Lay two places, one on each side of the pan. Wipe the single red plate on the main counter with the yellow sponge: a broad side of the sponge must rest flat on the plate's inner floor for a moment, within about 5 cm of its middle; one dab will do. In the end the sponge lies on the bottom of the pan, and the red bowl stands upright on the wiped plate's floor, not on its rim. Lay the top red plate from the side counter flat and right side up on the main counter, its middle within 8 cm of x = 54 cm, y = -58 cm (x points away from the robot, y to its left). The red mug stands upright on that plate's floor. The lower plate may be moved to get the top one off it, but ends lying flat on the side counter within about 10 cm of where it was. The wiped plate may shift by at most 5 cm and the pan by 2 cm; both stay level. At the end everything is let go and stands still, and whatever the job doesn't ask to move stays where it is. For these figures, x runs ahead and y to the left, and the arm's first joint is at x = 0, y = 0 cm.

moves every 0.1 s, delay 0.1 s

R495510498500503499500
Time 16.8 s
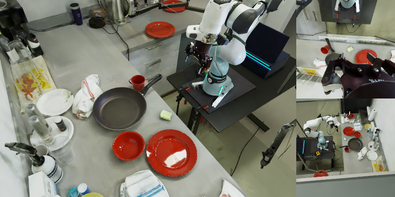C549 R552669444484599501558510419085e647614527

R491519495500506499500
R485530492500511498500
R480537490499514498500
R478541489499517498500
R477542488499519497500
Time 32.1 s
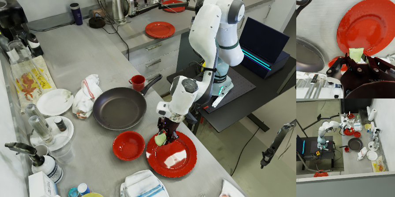C549 R512726380472594481554499416046e579612483

R476482540501483501490
R476486540501482501490
R475488539501482501490
R475490538501481501490
R475491537500481501490
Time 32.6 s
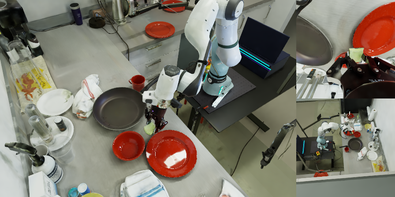C549 R499723393477594476570499428046e579610490

R475492536500481502490
R474492535500481502490
R474493533500481501490
R473494532500481501490
R473495530500481500490
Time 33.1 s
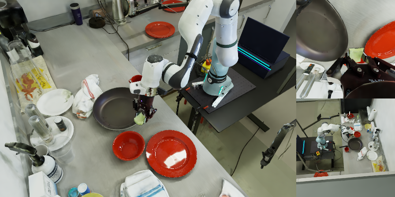C549 R486722407480594471583500445046e576611495

R472497528501481499490
R472498527500482498490
R471500525500482498490
R471502524499483498490
R471504524499484498490
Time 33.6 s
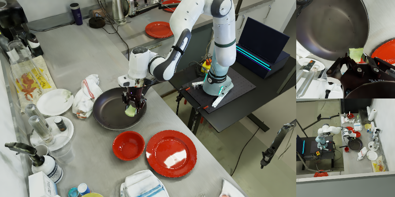C549 R473723420485594470592502462046e570614500

R472509522498485498490
R472512522498485498490
R474518520499488498490
R475523518499490498490
R481528513500492499490
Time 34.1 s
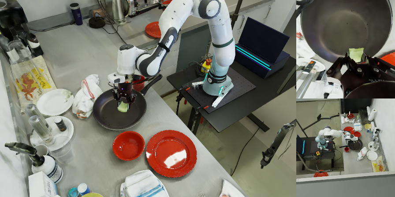C549 R462730430491594467597501474046e561620506

R487528508500494499490
R492520503500495500490
R495516499500496501490
R496512497501497501490
R497510497501497502490
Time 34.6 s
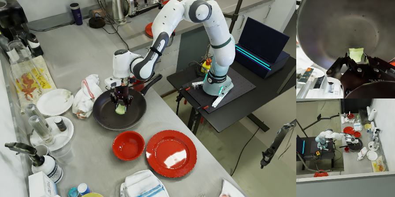C549 R459740434494594466597498477046e554626508

R497505497501498502490
R497504497501498502490
R497503498501498502490
R498503498501498502490
R498503497501498502490
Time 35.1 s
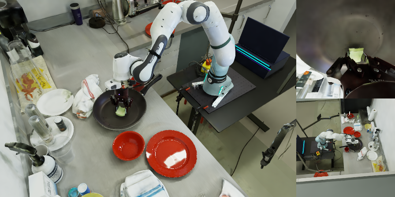C549 R458744433494594466597498477046e552628508

R498504497501498502490
R498504497501498502490
R498501497501498502490
R498499498501498502490
R498499498
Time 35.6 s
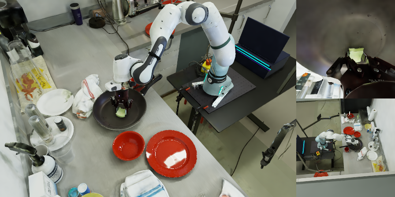C549 R458746433494594466597498478046e551629507

R498499498
R498499498
R499499498
R499499498
R499498499
R500499499
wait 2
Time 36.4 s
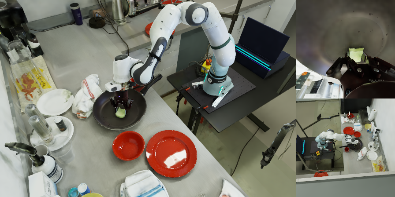C549 R458746433493594467598500479046e551629507

hold
R501499501500500500521
R501499501500500500521
R501499501500500500521
R501499501500500500514
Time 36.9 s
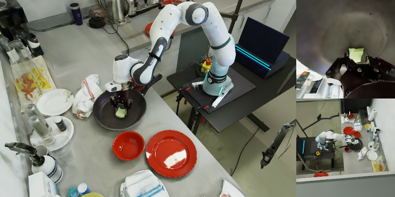C549 R458746433493594467598500479060e551629507

R501499501500500500506
hold
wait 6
R501487500
R501476500
R505463495500499500500
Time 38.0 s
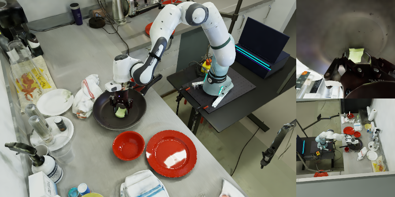C549 R457746433493594467598500479065e551628507

R510455491501497500500
R519455484503492500500
R524458480506488501500
R529467475508484503500
R532474472509481505500
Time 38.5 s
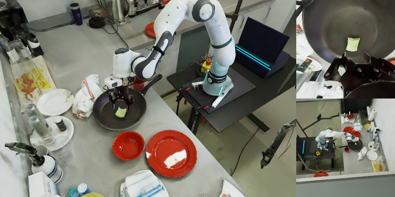C549 R460730426491595469599506489065e558622504

R533483471510479507493
R533488472511479507493
R532493475511479508490
R530495476510479509500
R529497476509479510491
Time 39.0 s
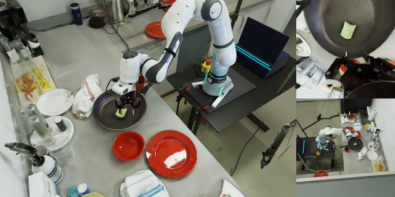C549 R471725414488597477597516517054e563618499

R527498475508479510495
R527498472507479511492
R527498470506479512500
R527499469504480512494
R527499470503482512500
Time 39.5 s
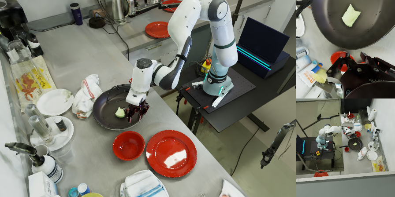C549 R481725402481596480586526544044e567616494

R520499479502487509500
R516500482502491507500
R512500485502493506500
R510500486501494505500
R509501487500496504500
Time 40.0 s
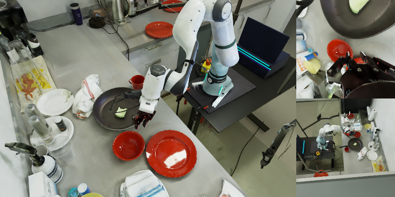C549 R489726394476595479575532557042e569615491

R507500490500498503500
R504502493
R501504494
R500506493
R500508492
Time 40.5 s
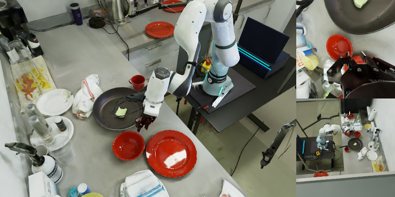C549 R491727391474594479572533561042e569616490

R500509491
R500509491499503500500
R499507492499503500500
R498505493498503500500
R497503493498503500500
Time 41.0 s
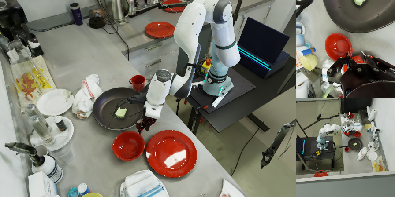C549 R492729390474594479572533561042e569616489

R496502494498503500500
R497502495
R497502495
R497502495
R497501495
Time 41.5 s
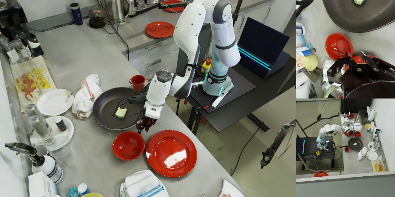C549 R491729390473594479573534559042e568617488

R497500496
R498500498
hold
hold
hold
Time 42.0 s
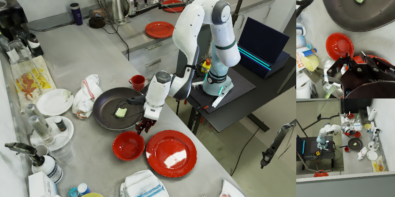C549 R491730389473594478574534558042e567618488

hold
R498506499
R495513497
R493520495
R492525492
R492526492
R492524492
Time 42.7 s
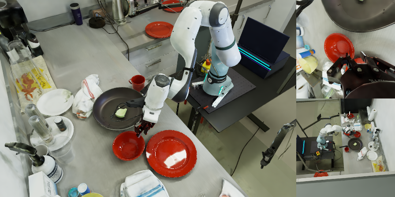C549 R489736388473594479574534559042e564620486

R494515493499500500460
R495507495499500500460
R497501496500500500460
R498498497500500500469
R499498499500500500478
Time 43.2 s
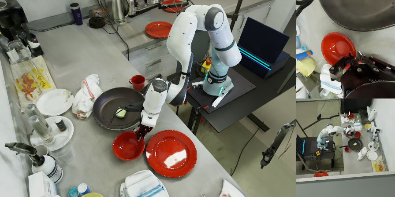C549 R487740386473594479574534559013e561623484

R499499500500500500487
R500500501500500500492
R500500501500500500492
R500500501500500500492
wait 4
R500494501
R500489501
R500479501
R500469501
R502464501
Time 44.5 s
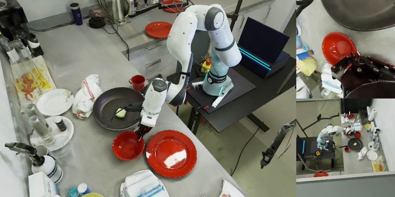C549 R487737386473594478574535558008e561623485

R503463502
R505472503
R505482504
R505490504
R505494504
